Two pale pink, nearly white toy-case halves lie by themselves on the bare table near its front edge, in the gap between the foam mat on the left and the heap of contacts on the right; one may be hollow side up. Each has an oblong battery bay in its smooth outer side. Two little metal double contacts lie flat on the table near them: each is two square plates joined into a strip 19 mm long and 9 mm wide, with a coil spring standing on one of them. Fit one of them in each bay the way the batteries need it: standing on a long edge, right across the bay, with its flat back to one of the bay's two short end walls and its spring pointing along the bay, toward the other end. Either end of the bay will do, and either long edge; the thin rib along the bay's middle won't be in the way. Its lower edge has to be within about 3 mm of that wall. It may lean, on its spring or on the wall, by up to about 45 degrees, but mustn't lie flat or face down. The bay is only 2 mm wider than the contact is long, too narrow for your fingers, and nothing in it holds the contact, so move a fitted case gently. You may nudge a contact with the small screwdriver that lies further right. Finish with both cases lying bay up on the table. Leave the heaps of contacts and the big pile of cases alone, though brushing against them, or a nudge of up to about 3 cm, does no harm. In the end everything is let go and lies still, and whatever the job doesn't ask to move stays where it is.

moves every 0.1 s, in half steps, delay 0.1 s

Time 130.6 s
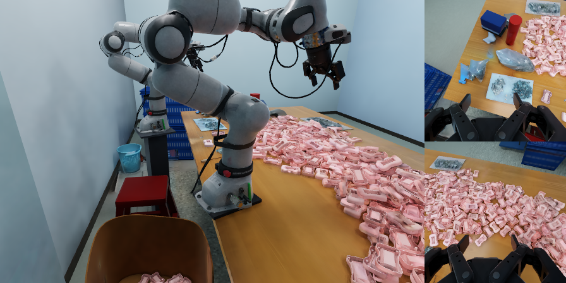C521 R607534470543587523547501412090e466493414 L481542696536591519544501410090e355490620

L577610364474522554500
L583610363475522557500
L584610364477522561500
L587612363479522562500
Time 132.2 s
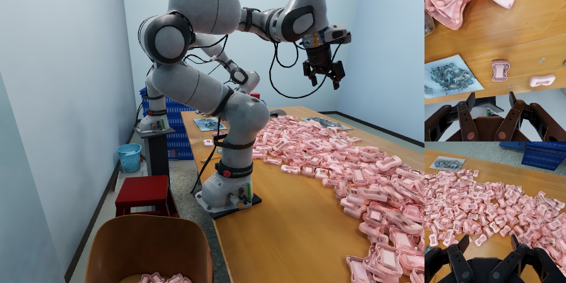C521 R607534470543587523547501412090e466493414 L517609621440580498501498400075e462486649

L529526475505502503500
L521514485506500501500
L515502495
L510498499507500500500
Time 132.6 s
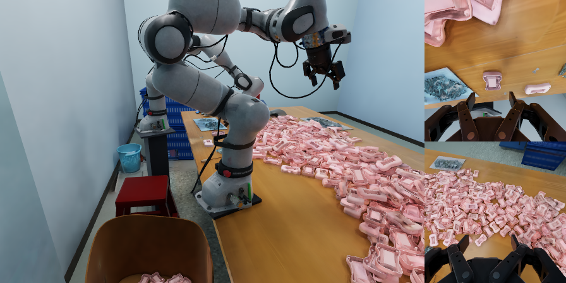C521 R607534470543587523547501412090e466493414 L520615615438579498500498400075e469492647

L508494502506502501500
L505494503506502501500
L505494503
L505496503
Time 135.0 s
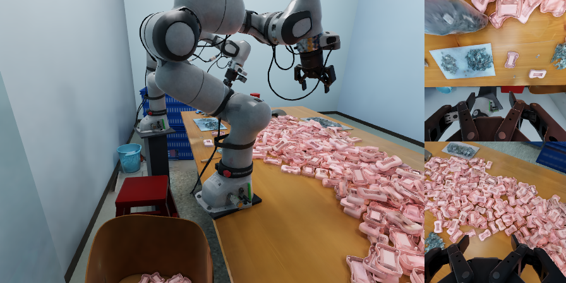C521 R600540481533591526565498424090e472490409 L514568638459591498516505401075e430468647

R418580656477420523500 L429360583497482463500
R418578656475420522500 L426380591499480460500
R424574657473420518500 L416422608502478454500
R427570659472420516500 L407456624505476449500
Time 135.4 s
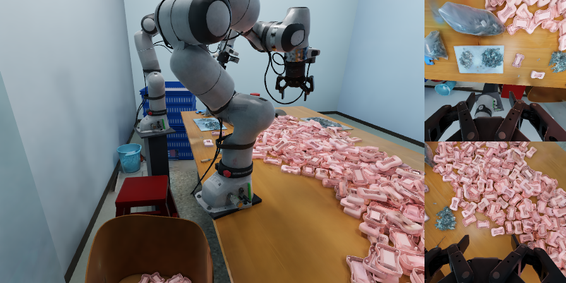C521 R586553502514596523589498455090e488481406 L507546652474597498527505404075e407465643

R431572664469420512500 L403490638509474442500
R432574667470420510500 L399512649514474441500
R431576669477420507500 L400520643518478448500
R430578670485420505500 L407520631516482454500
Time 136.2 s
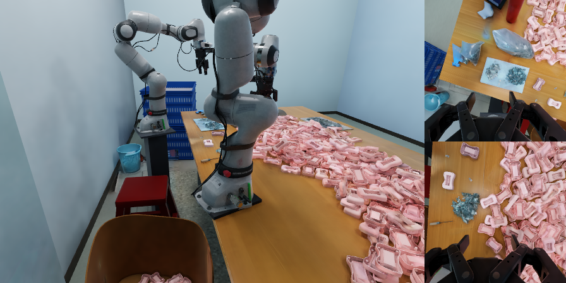C521 R562577546497599510593499536089e519465438 L485543690510599508551501414075e371475630

R419574654542420530493 L489506519502506492500
R423576655540420534500 L494504510502506492500
R424578657538420537495 L497504505502506492500
R424582665535420539500 L495506504502506492500
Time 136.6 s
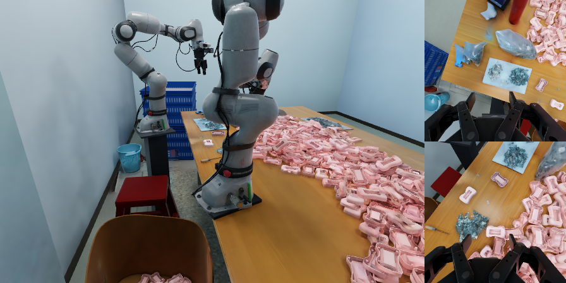C521 R546589568470592525566501575082e528467458 L483543693511599508552501414075e370476630

R423584663530422544495 L495506504502506492500
R422582665525422548500 L495506504502506492500
R424576657519428549500 L493504503501506494500
R430570651517434550500 L493500500500504496500
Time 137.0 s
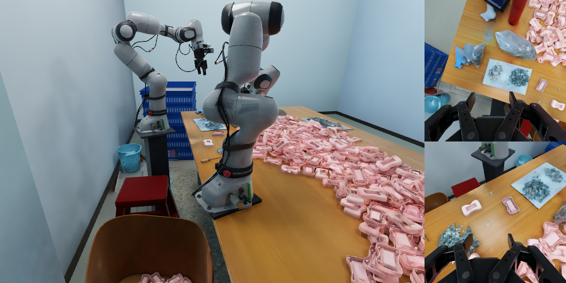C521 R533601587443581517531502595077e536479483 L483544694513599509550501413075e369476629

R441564637511446544500 L494498499
R449560623510456538500 L498498496
R460558605508468526500
R468558588506478518500
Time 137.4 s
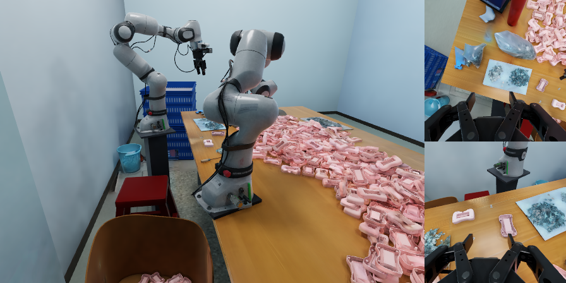C521 R524611604426567505508502600077e545499503 L482543694515598509549501413075e367478628

R477552570504486509500 L503500499
R480546556502490504500 L504500500
R487532541502492501500 L504500500
R490522532500494500500 L504500500
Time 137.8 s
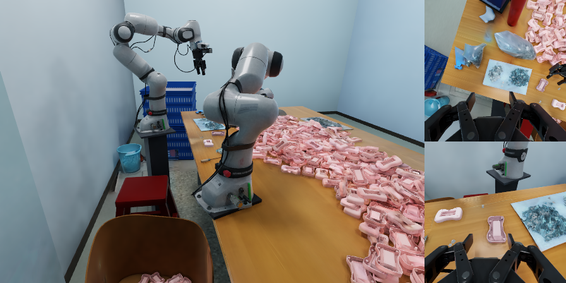C521 R520620612423564503504500600077e547513511 L482544694515598509549501413075e367478628

R495508520 L504500500
R498500511 L504500500
R501496505 L504500500
R501496503 L504500500
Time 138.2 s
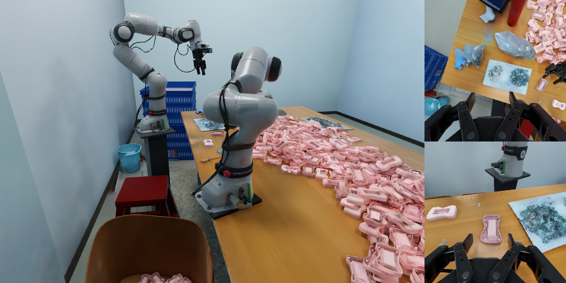C521 R520622615423564503503499600077e547516512 L482544694515598509549501413075e367478628

L504500500
L504500500
L504500500
L504500500
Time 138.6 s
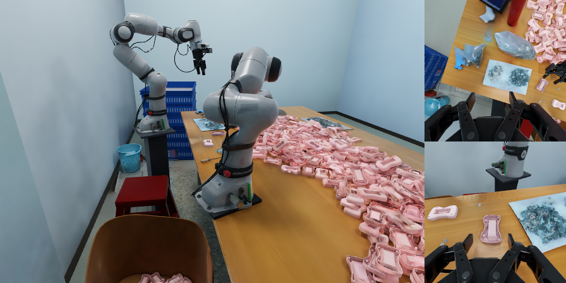C521 R520621615424564502502500600077e547517513 L482544694515599509549501413075e367478628

L504500500
L503498499
hold
hold
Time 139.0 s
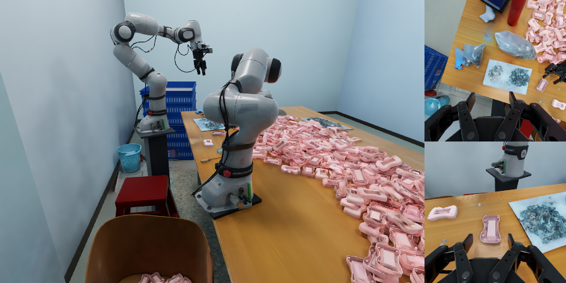C521 R520621615424564501502500600077e547518513 L483544694514599509549501413075e368477629

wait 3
R499502497
R495506497
R490518497
R484530495
R481538496
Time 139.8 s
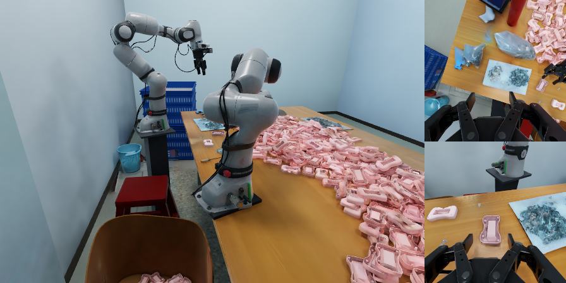C521 R519622615423564501502501600077e547518513 L483544694515599508549500413075e368477629

R480544498
R483540501
R486534503
R490524505505502496500
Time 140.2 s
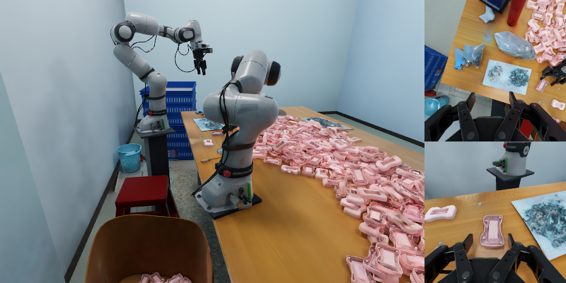C521 R516627614422563500502503600077e547521514 L483544694515599508549500413075e368477629

R494518506505502496500
R496514507505500496500
R497512505505500496500
R499512506505500496500
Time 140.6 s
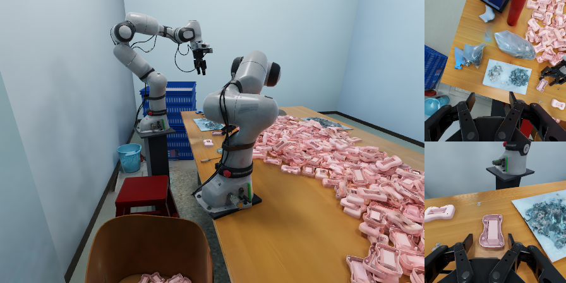C521 R515628614422563500502503600077e547521514 L483544694514599508549500413075e368477629

R499512506505500496500
R499512506505500496460
R498510503505500496460
R499508502505500496460
R501504498504500498460
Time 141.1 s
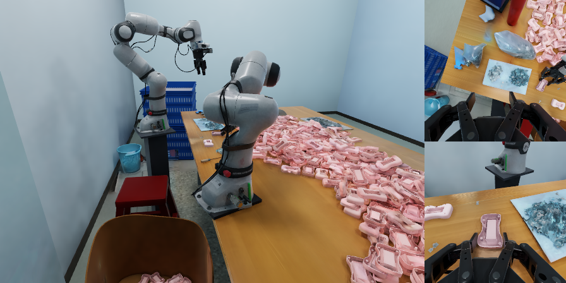C521 R515629615423564501502501600051e546522514 L483544694514599508549500413075e368477629

R502504497503500499460
R502504497501500498460
R502504497501500498460
R502504497
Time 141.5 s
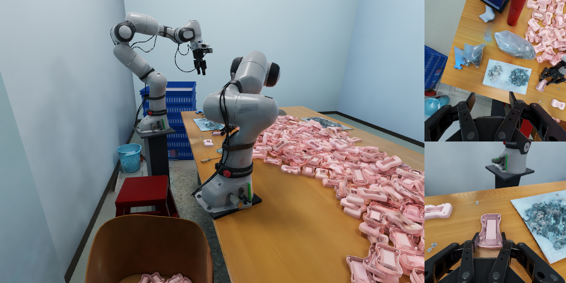C521 R515629615423564501501500600051e546522514 L483544694514599508549500413075e368477629

R502504497
R502504497
R502504497
R502496497499502497490
R502490497499502495490
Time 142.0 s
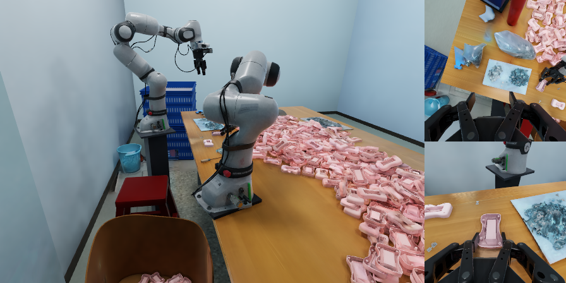C521 R515629615423564501501500600051e546521514 L483544694514599508549500413075e368477629

R502472497500502488490
R502454497499500483490
R502438497498498468490
R501420491495494457490
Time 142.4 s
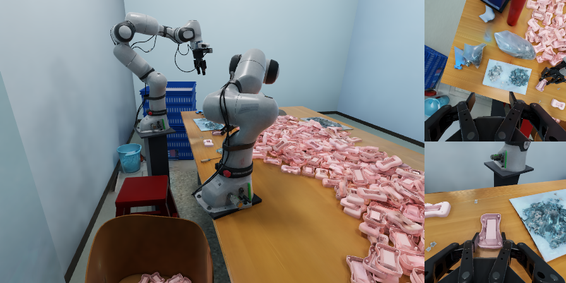C521 R515628616427568503502498600051e544518514 L483543694514599508549500413075e368477629

R499414490494490440490
R497414489494486429490
R497422489497486419490
R497432489499486413490
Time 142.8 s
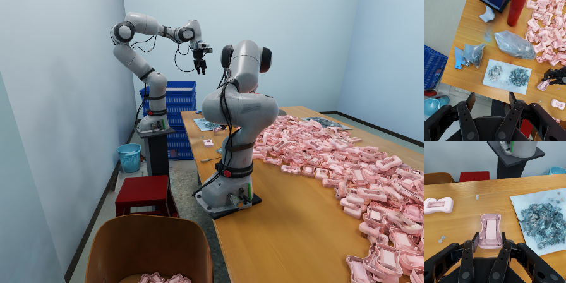C521 R516618617456590499492497600051e531506510 L482543694514599508549500413075e368477629

R502444489503486410490
R506452490507486411490
R511464493511486411490
R518472494514486411490
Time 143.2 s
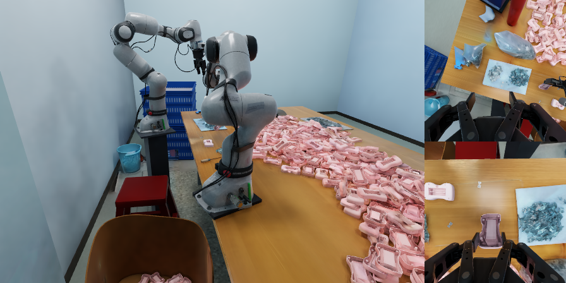C521 R516612618495600501481499598051e517499507 L482543694514599508549500413075e368477629

R521480496519486411490
R522484499520486412490
R522486502527486413490
R524488507531486414490
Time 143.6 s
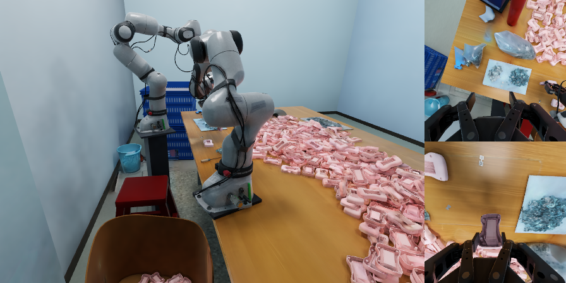C521 R517610618540591512469501595051e502497502 L482543694514599508549500413075e368477629

R522496513530488423490
R520502517530488431490
R515508521526492448490
R514510523524496461490
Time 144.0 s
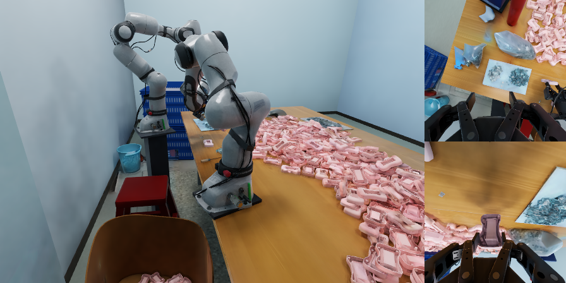C521 R518611616568569527460503592051e488500499 L482543694514599508549500413075e368477629

R508512521517500475490
R505510519514502485490
R496508519512504491490
R489504519514504492490
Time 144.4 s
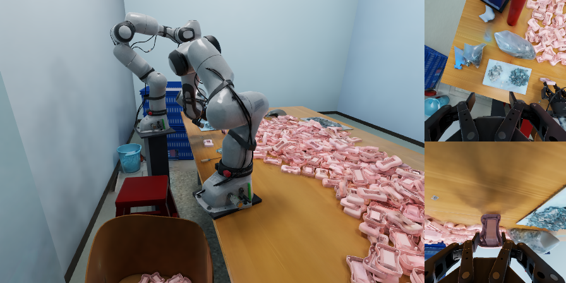C521 R518616615573560531458504591051e482505499 L482544694514599508549500413075e368477629

R479504515513504494490
R470508510513504494490
R464516506510506499490
R461524502507506504490
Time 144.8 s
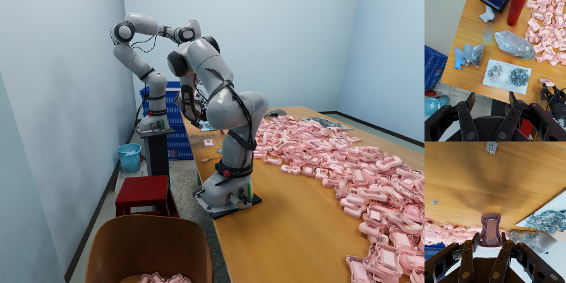C521 R516616615573560533457503590051e481506499 L482544694514599508549500413075e368477629

R459534499501506514490
R455544494496508526490
R454552491490508536490
R455560489485508545490
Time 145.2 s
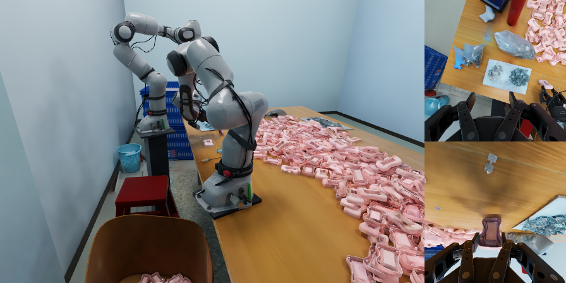C521 R511618614570564532457503590051e482505499 L482544694514599508549500413075e368477629

R460562492483508548490
R466560494484506546490
R480552495487508541490
R487546494488508535490
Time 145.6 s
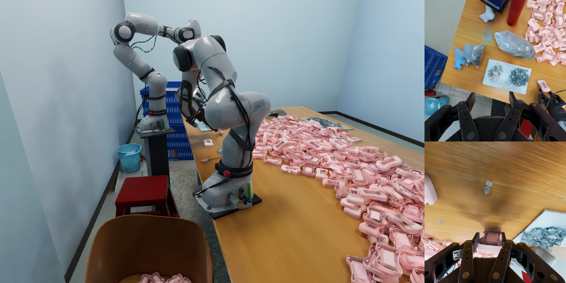C521 R505623613558577526457502590051e488503501 L482544694514599508549500413075e368477629

R492536493491508527490
R496526491490508520490
R496514491493508515490
R498508492495508509490
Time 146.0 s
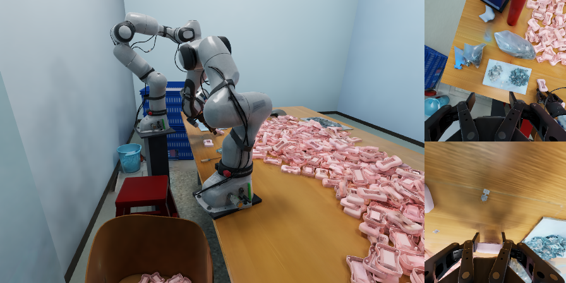C521 R504628613548585523456500590050e492503503 L482544694514599508549500413075e368477629

R498504492496508507490
R500504493497508505490
R500504493497508505520
R500502493497508505520
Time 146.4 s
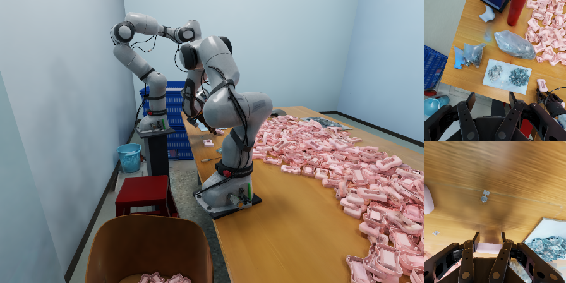C521 R504628613547586523457500590050e493503504 L482544694514599508549500413075e368477629

R501502494496506502520
R504498498498504499512
R504492500
R502490504
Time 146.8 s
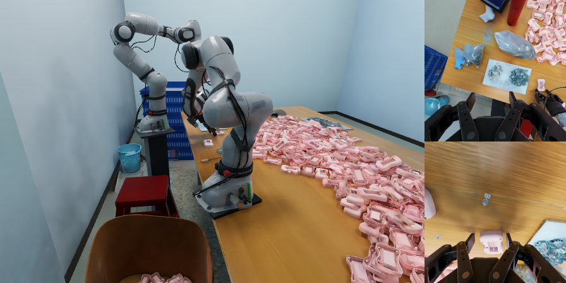C521 R504630612545587520460500592070e495503504 L482544694514599508549500413075e368477629

R500490504
R499490506
R500492504
R498494503
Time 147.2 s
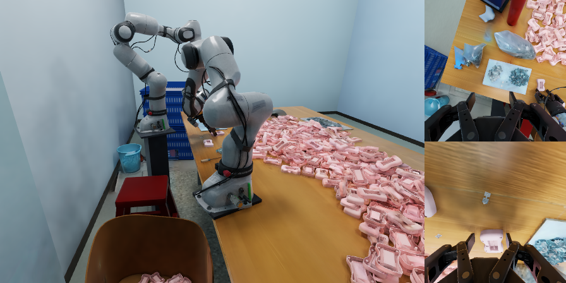C521 R504629612545587520460500592070e495503504 L482544694514599508549500413075e368477629

hold
hold
R504498500
R506498501
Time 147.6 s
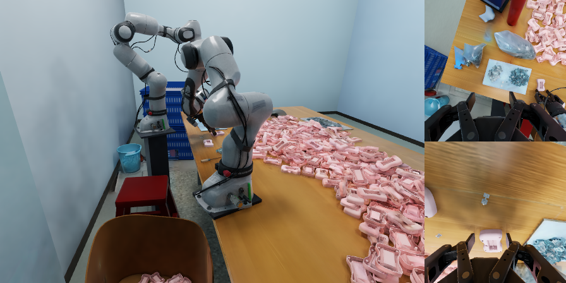C521 R503629612546587520460500592070e494503504 L482544694514599508549500413075e368477629

R506500501
hold
hold
hold
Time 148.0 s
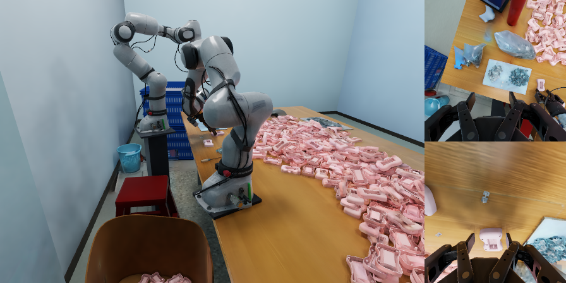C521 R504628612546587520460500592070e494502504 L482544694514599508549500413075e368477629

hold
R500494500
R500484500
R507462492499504502500
R511438486499508502500
R524408463497522505500 L502504497500502500500
R534388443497536510500 L502506492499506502500
R547374414497554517500 L510522468497522505500
